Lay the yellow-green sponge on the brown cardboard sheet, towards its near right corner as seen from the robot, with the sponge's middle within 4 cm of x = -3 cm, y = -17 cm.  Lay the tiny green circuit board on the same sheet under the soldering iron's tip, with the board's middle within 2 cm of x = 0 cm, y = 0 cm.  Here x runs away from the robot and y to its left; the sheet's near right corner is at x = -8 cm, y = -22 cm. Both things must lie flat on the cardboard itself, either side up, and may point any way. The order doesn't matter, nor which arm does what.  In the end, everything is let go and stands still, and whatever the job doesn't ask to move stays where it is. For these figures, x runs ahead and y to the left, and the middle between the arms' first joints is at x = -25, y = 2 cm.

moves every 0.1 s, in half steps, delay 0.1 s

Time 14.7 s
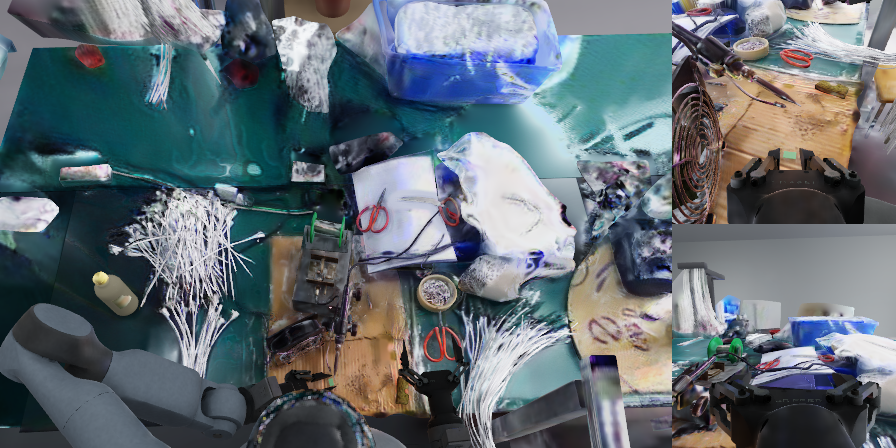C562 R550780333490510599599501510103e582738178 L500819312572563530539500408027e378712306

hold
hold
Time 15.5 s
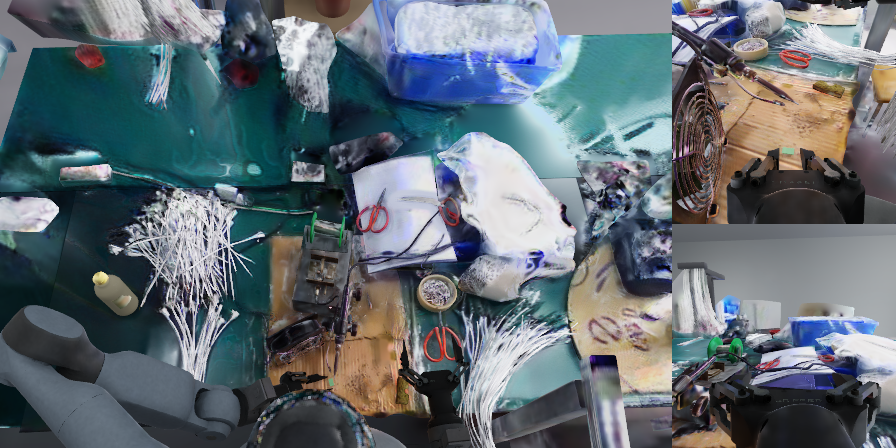C562 R550780333490510599599501510103e582738178 L494815310572563530539500408027e373707300

L455456479
L467466486
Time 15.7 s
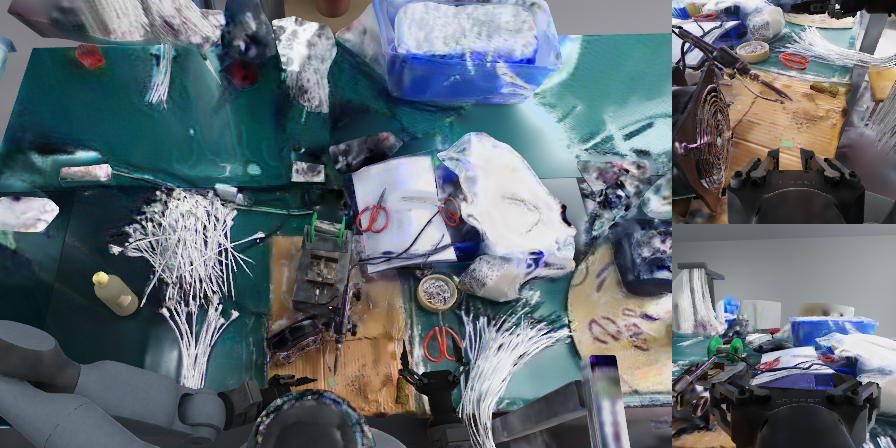C562 R550780333490510599599501510103e582738178 L489810308572563530539499408027e368702292

L484482494
L497492500
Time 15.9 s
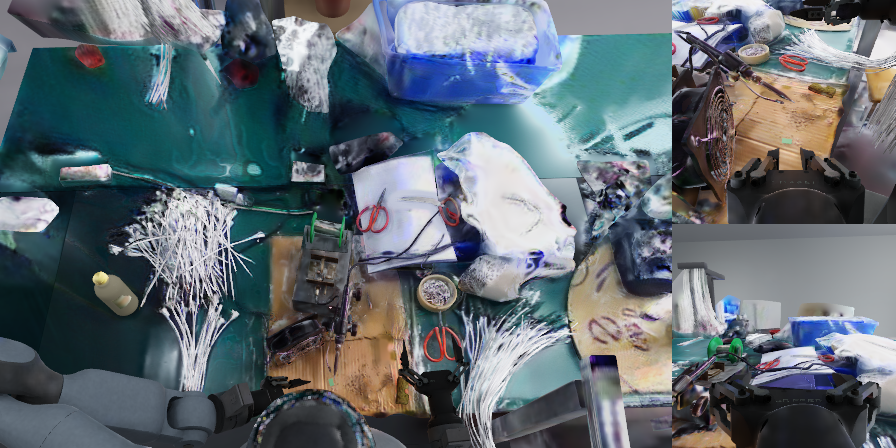C562 R550780333490510599599501510103e582738178 L487808307572562530539499408027e366700288

hold
hold
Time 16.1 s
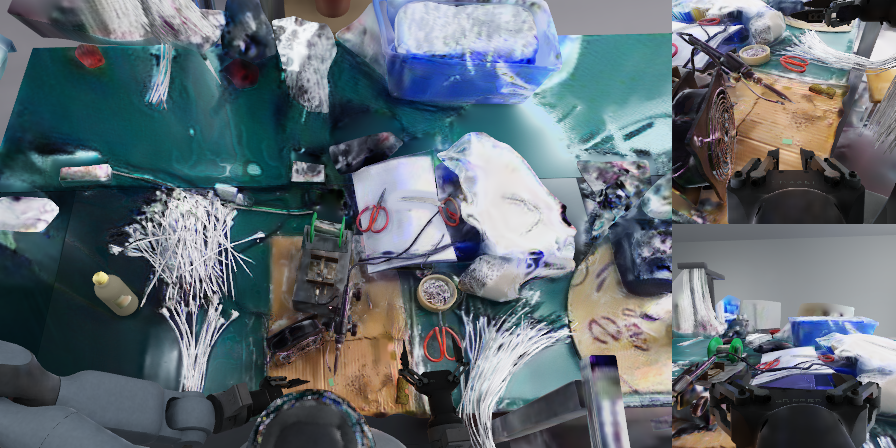C562 R550780333490510599599501510103e582738178 L487808307572562530539499408027e366699288

hold
hold
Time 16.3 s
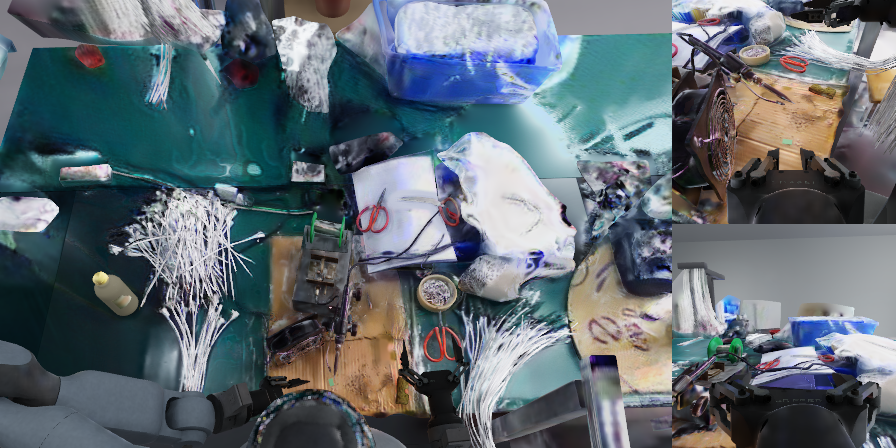C562 R550780333490510599599501510103e582738178 L487808307572562530539499408027e366699288

hold
hold
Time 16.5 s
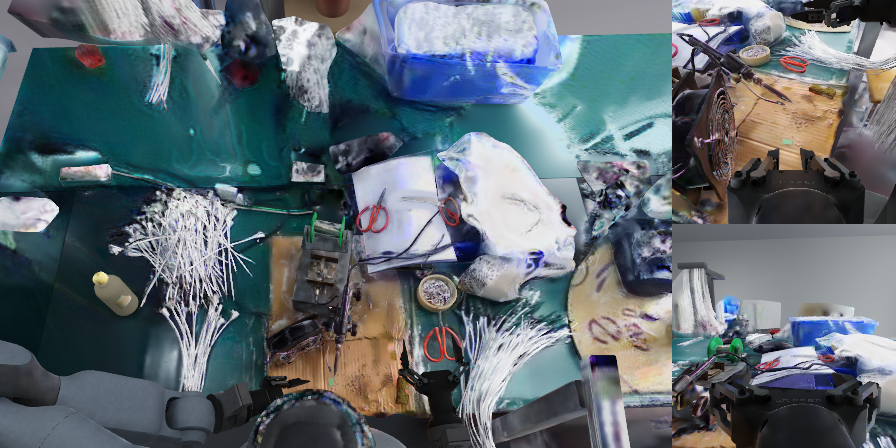C562 R550780333490510599599501510103e582738178 L487808307572562530539500408027e366699288

hold
hold
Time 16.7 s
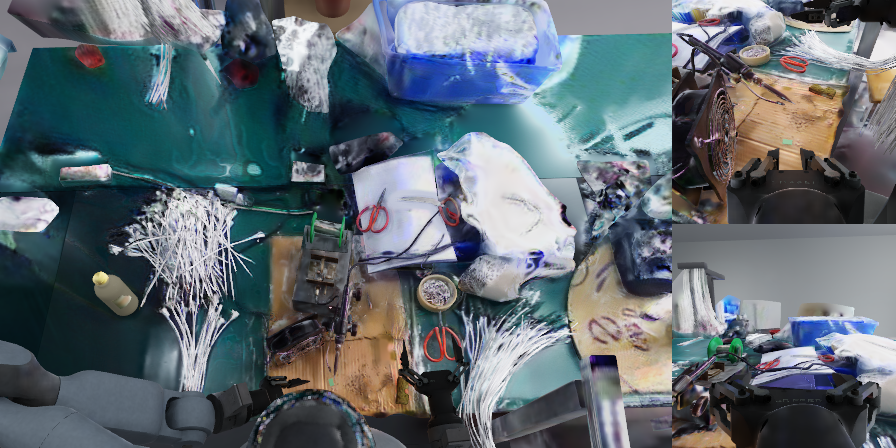C562 R550780333490510599599501510103e582738178 L487808307572562530539500408027e366699288

hold
hold
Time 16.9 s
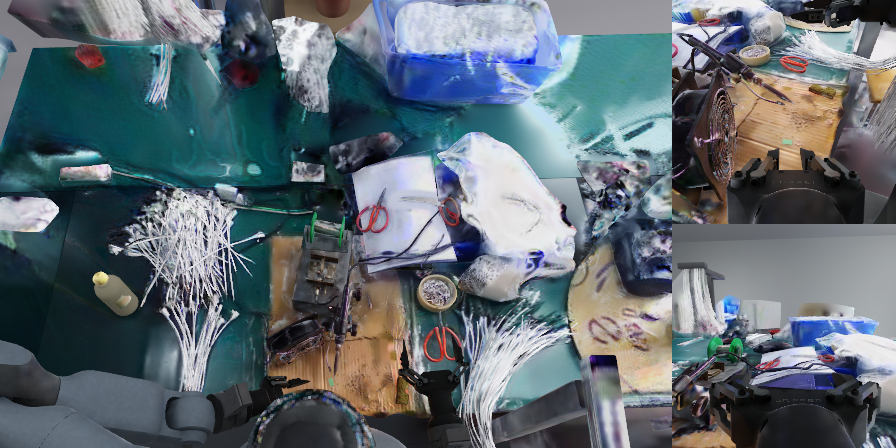C562 R550780333490510599599501510103e582738178 L487808307572562530539500408027e366699288

hold
hold
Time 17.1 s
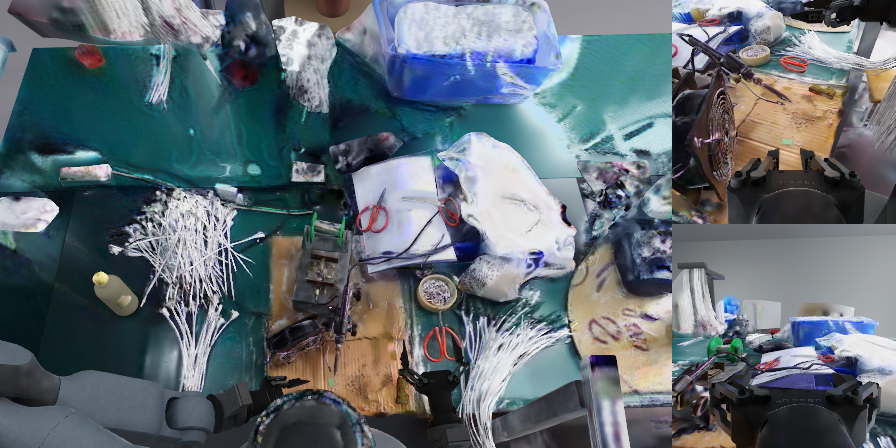C562 R550780333490510599599501510103e582738178 L487808307572562530539500408027e366699288

done
